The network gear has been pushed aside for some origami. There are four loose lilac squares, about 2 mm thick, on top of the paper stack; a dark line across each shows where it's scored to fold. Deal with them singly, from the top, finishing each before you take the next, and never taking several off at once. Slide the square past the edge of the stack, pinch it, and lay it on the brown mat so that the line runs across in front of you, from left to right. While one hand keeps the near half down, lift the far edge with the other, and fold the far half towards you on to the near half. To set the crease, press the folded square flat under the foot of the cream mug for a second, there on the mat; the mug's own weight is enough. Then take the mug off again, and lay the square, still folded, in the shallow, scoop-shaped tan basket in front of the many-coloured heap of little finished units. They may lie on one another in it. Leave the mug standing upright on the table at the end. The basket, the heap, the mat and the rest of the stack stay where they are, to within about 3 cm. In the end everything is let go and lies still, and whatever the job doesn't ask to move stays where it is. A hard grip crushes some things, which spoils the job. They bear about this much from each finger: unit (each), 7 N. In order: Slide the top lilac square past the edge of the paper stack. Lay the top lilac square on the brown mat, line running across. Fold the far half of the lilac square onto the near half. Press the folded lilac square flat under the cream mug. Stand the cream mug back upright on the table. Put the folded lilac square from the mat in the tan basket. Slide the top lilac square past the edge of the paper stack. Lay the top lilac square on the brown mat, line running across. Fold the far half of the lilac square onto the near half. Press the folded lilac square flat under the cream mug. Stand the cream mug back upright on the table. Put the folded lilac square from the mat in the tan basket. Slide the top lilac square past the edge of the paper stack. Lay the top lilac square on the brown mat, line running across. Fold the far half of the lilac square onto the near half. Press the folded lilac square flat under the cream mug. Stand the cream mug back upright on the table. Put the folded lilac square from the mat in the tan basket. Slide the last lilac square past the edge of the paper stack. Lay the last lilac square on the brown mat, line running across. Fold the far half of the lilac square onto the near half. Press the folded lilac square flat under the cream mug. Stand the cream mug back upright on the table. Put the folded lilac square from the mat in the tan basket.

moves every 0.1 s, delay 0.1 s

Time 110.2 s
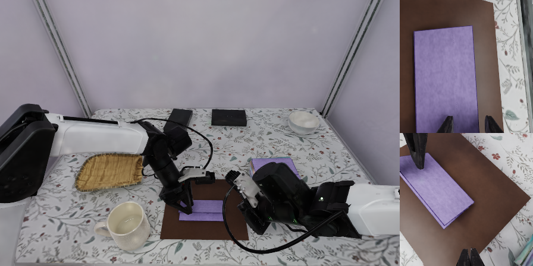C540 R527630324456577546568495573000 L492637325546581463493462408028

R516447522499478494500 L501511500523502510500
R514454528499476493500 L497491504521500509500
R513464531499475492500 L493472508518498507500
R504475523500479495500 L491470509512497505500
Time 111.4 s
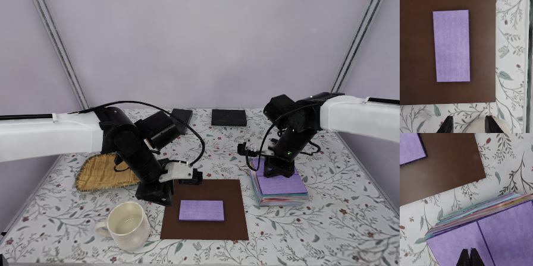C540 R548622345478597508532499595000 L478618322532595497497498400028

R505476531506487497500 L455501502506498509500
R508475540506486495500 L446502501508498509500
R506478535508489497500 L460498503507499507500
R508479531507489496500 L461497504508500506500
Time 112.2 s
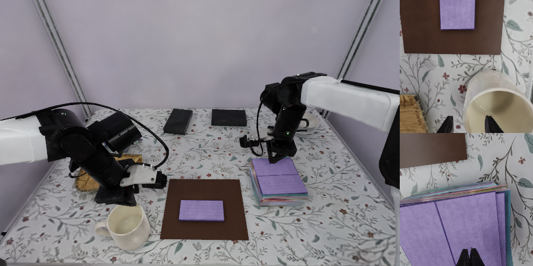C540 R555621357492600497513504599000 L456616321524597510501510400028

R504480526508492499500 L480502502503501505500
R502479525508493499500 L486505501501501505500
R501479525509494500500 L490506501500500505500
R501480525509495500500 L492505501500500505500
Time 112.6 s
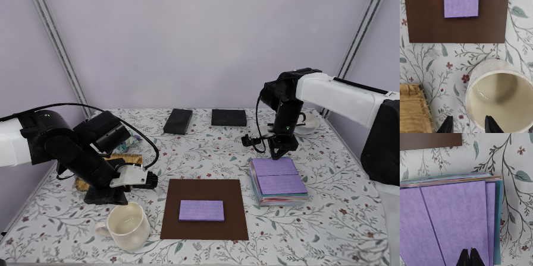C540 R558621360498600493508507599000 L452615321523596513501514401028

R501481523509495500500 L492505501499500505500
R501481523509495501500 L492504501499500504500
R501481524509495501500 L493504501499500504500
R499481521510496502500 L495504501499500503500
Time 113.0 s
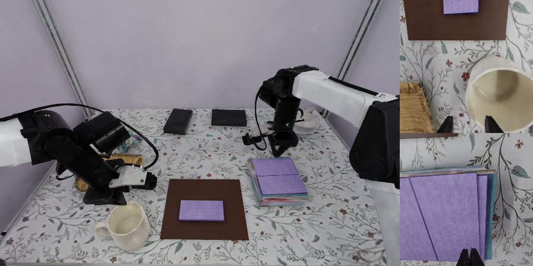C540 R560621363502600491504509600000 L451616322521597513500514401028

R497481519511497502500 L498503500
R495482516511498503500 L500503500
R494481517511498504500 L500502500
R493482517511498504500
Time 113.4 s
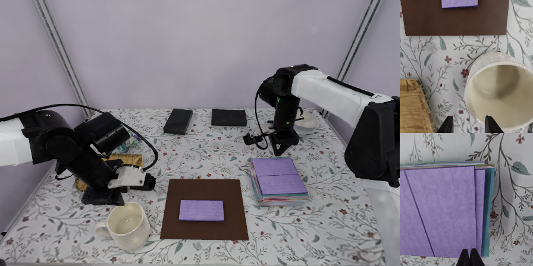C540 R561621364503599490502510599000 L450616321519597513500513401028

R493482518511499504500
R493483517511499504500
R494486514509499504500
R496490509507499503500
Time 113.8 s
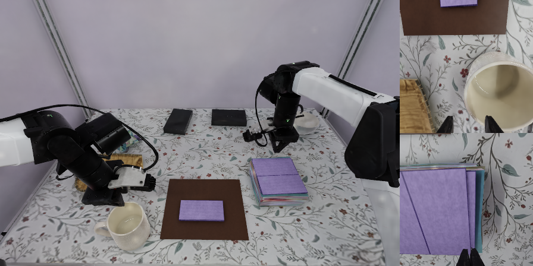C540 R560619366502600494501505600000 L450617321519597512500513401028

R497490506505500502500
R498490503504500501500
R499491500
R499492499
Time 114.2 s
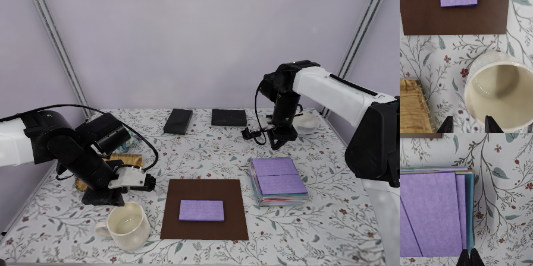C540 R559618368501600498501502600000 L450617321519597512500513401028

R500495499
hold
R500503499
R500503499
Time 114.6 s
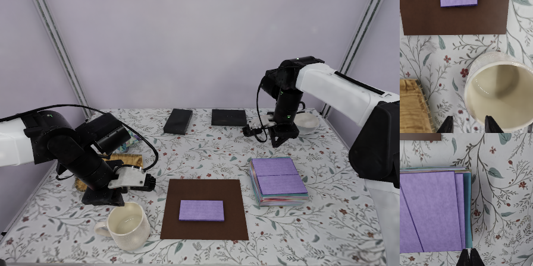C540 R559616368500600501501499600000 L450617321519597512500513401028

R500503499
R500503499
R500503499
R501504498
R501504498
R501504498
R500504498
R500504498 L505512503
R501504499 L508522505
R501504499 L508525505
R501504499 L507529503
R500504499 L506526502
R500503499 L507523502
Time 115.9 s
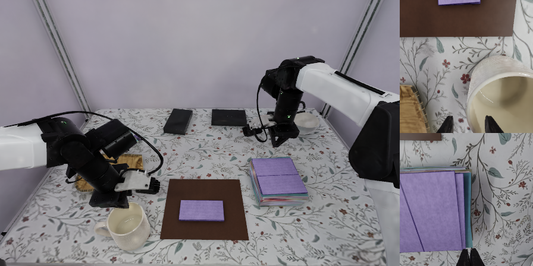C540 R559616368500600501501499600000 L451622323518598512500512401028

R500503499 L506522502
R500503499 L506519501
R500503499 L504515500
R500503500 L503514499
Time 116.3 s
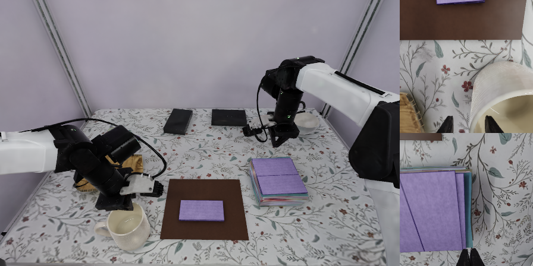C540 R559616368500600501501499600000 L452627324519597512500513401028

R501503500 L502514499
R500503500 L501516498
L501517498
L501514497
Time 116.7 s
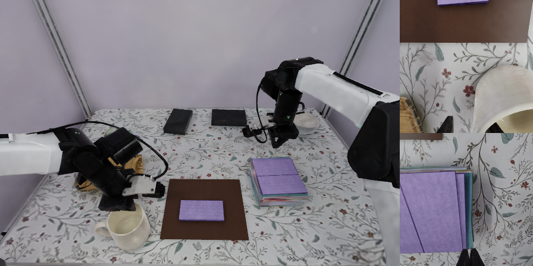C540 R559617368500600500501500600000 L453629325519597513500513401028

L501511497
L500508497
L499508496
L499508496
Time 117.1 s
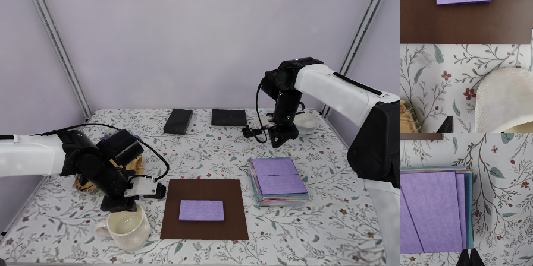C540 R559617368500600500501500600000 L454630325519597513500513401028

L499508496
L499506496
L500504498
L501502499
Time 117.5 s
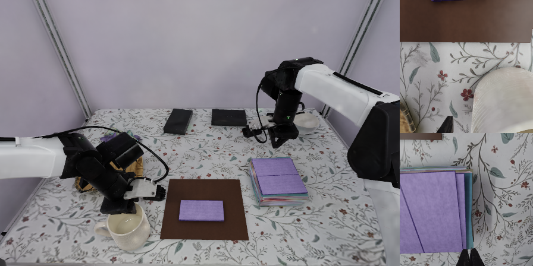C540 R559617368500600500501500600000 L453632325519597512500513401028

hold
hold
hold
hold
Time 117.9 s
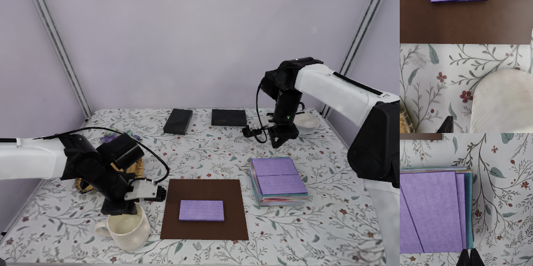C540 R559617368500600500501500600000 L454632324519597513500513401028

hold
R501508502500499501500 L499500500500500500471
R501517503500498501500 L499500500500500500471
R500522504501497501500 L500490500500500500485
R499521508503496502500 L501480500500500500490
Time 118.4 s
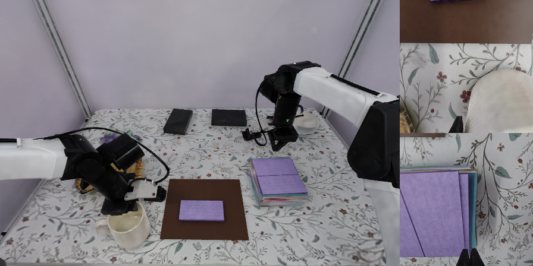C540 R560620367501600497501503600000 L453633325519597513500513401011

R498515510505496503500 L505466501500500500490
R498510511505496503500 L511452503501500499490
R498503510505497503500 L513454505
R498499509505498503500 L524466507501500497490
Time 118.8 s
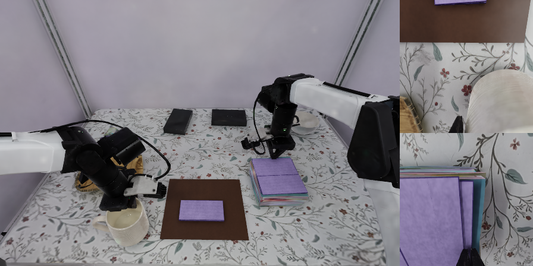C540 R560628367501600496499504600000 L455626325518598513500513401011

R499499506504498502500 L530480507500500498490
R499500504504498502500 L540486508
R499498504503498502500 L535487509501499497490
R499498504503498502500 L536485511502498496490
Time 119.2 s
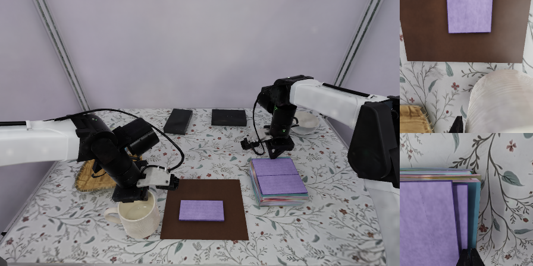C540 R560629368501600497499503600000 L463623327517598512498512401011

R499498504503498502500 L537484513503498495490
R499498504503498502500 L547483516503498494490
R499498504503498502500 L541484513503499494490
R499498504502498502500 L541484512503499494490
